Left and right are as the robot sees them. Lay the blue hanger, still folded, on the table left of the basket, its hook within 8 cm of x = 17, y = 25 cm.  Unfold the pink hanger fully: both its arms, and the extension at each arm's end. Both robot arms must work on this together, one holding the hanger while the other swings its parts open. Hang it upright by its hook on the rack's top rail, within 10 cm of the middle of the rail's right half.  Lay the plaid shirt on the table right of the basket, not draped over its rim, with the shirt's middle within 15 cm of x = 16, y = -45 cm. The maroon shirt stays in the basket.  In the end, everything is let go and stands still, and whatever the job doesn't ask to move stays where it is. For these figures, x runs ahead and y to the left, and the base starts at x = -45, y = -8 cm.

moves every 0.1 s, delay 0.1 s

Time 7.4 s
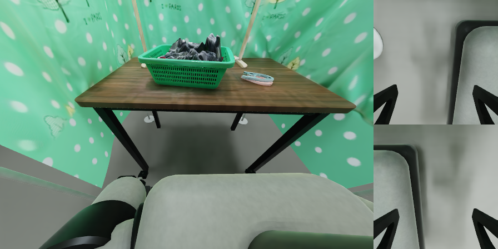C546 R588677280498600500600502503089e585599211 L439678276500600500600500503089e446599207

R501477501e500478501 L500477501e500478501
R501477501e500478501 L500478501e500478501
R501477501e500478501 L500478501e500478501
R501477501e500478501 L501477501e500478501
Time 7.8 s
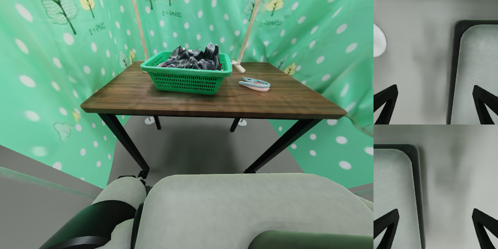C546 R586677280498600500600502501089e582599211 L437678278500600500600500501089e443599209

R501477501e500478501 L501477501e500478500
R501477501e500478501 L500478501e500478501
R501477501e500478501 L500478501e500478501
R501477501e500478501 L501477501e500478501
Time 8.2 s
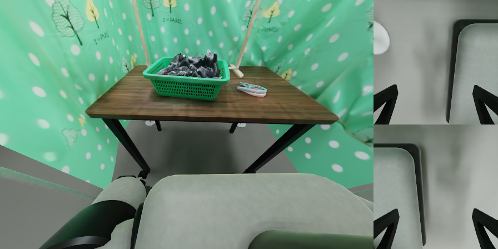C546 R590675280498600500600502501089e586596211 L442675278500600500600500501089e448596209

R501477501e500478501 L500477501e500478500
R501478501e500478501 L500478501e500478500
R501478501e500478501 L501478501e500478501
R501477501e500478501 L500477501e500478500
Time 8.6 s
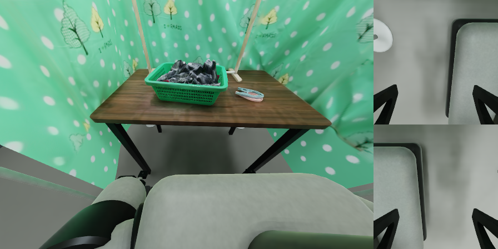C546 R589678279498600500600502501089e585599210 L441678277500600500600500502089e447599208

R501477501e500478501 L501478501e500478500
R501477501e500478501 L501478501e500478500
R501477501e500478501 L501478501e500478500
R501477501e500478501 L501478501e500478500
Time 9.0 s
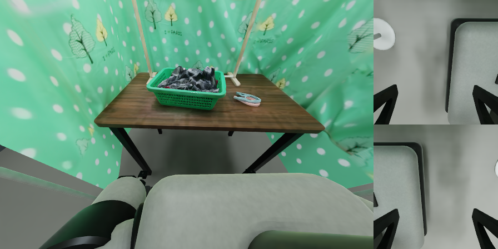C546 R588676282498600500600502501089e584598213 L440676280500600500600500502089e446598211

R501477501e500478501 L501478501e500478500
R501477501e500478501 L501477501e500478500
R501477501e500478501 L501477501e500478500
R501477501e500478501 L501478501e500478500
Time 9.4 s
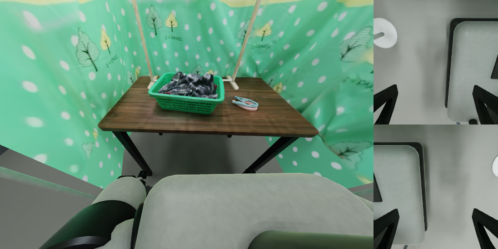C547 R589676280498600500600502501089e585598211 L440677278500600500600500502089e446598209

R501477501e500478501 L500478500e500478500
R501477501e500478501 L501478501e500478500
R501477501e500478501 L501478501e500478501
R501477501e500478501 L501477501e500477500
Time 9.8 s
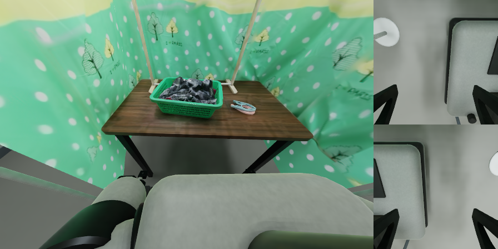C546 R586676278498600500600502501089e582597209 L438676275500600500600500502089e444597206

R501477501e500478501 L501477501e500478500
R501477501e500478501 L501478501e500478500
R501477501e500478501 L500478501e500478501
R501477501e500478501 L500478501e500478500
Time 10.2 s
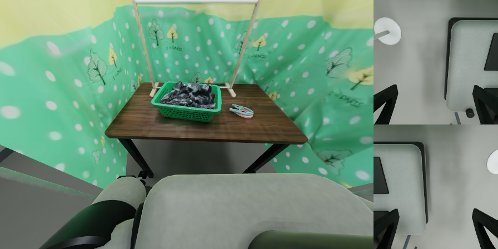C547 R586673277498600500600502499089e580594207 L438673278500600500600500499089e442594209

R501477501e499478501 L501478501e500478500
R500478501e500478501 L500477501e500478500
R501478500e500478501 L501477501e500478500
R501477500e500478501 L500478501e500478500
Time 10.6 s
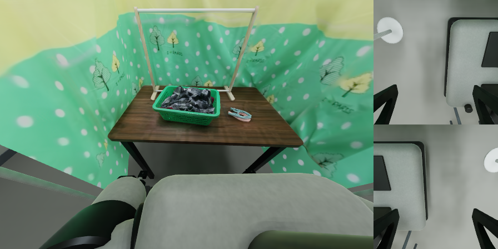C546 R588675279499600500600501500089e583596210 L439675278500600500600500501089e444596209

R500477501e500478501 L501478500e500478500
R500478500e500478501 L501478501e500478500
R500478500e500478501 L501478501e500478501
R500477501e500478501 L501477501e500478500
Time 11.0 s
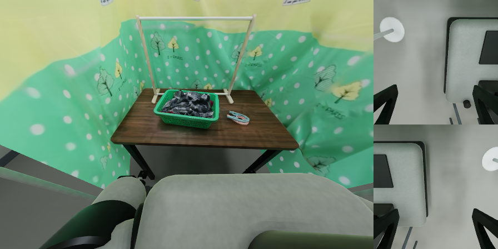C547 R590679277499600500600501500089e585600208 L441679277500600500600500500089e446600208

R500477501e500478501 L501477501e500478500
R500478500e500478501 L501478501e500478500
R499478500e499478501 L501478501e500478501
R500477500e500478501 L501478501e500477500
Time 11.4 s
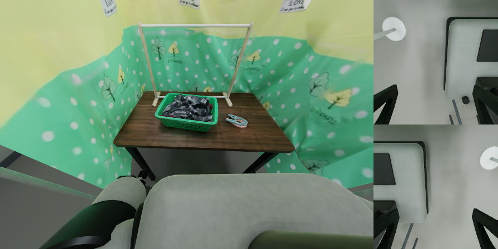C546 R586675284499600500600501501089e581596215 L437675282500600500600500501089e443597213

R500477501e500478501 L501477501e500478500
R500478500e500478501 L501478501e500478500
R500478500e500478501 L501478501e500478500
R500483501e500484501 L501483501e500484501
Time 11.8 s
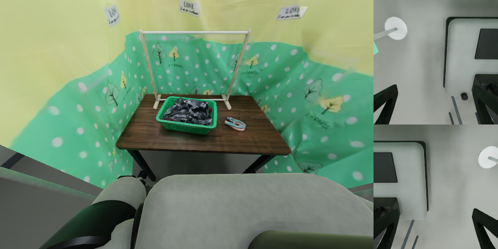C547 R587678277499600500600501500089e582599208 L438678277500600500600500500089e443600208

R500490501e500491501 L502490501e500491500
R500496500e499496501 L500496501e500496501
R500498501e499498501 L501498501e500497501
R500498501e499498501 L501499501e500498500
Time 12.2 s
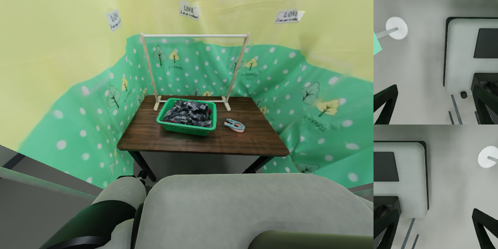C546 R588677280499600500600501501089e584598211 L440677278500600500600500501089e445598209

R500498501e499498501 Le501498500
R500498500
hold
hold
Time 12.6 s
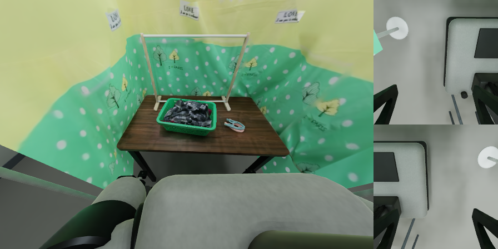C546 R588676280499600500600501501089e584598211 L439677278500600500600500501089e445598209

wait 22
R500492500e500492501 L500491500e499491500
R500485500e500485501 L500484500e499484500
R500479501e500480501 L499479500e500479500
R500478501e500479501 L499478500e500478500
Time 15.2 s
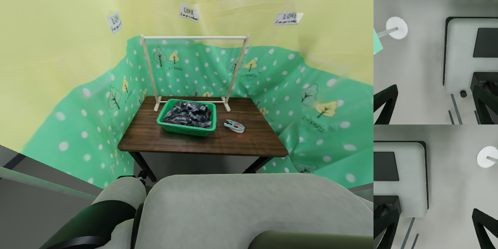C546 R588676280499600500600501501089e584597210 L440676278500600500600500501089e445597209

R500478501e500479501 L499478500e500478500
R500478501e500478501 L499477500e500478500
R499477501e500478501 L498477500e500477500
R499477501e500478501 L498477500e500477500
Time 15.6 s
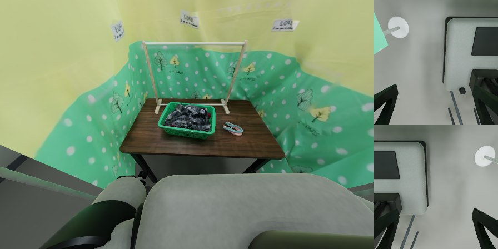C546 R587676282500600500600500501089e582597213 L438676281500600500600500501089e443597212

R499477501e500478501 L499477500e500478500
R499478501e500478501 L499477500e500478500
R499478501e500478501 L499477501e499478500
R499478501e500478501 L499477501e499477500
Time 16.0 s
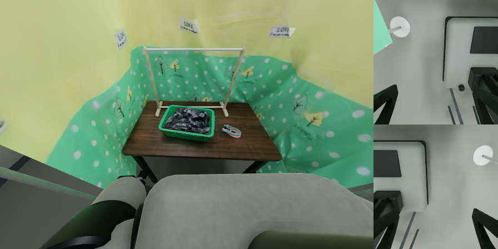C546 R595678280500600500600500501089e590600211 L446679279500600500600500501089e451600210

R499478501e500478501 L499477500e500477500
R499477501e500478501 L498477500e500477500
R499477501e500478501 L498477500e500478500
R498478501e500478501 L497477501e500478500
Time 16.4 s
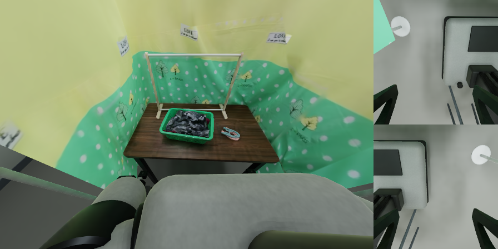C546 R591679280500600500600500501089e586600210 L442679279501600500600499501089e447600210

R498478501e500478501 L498477501e500478500
R498478501e500478501 L499477501e499477500
R499478501e500478501 L499477500e499477500
R499478501e500478501 L499477500e500478500
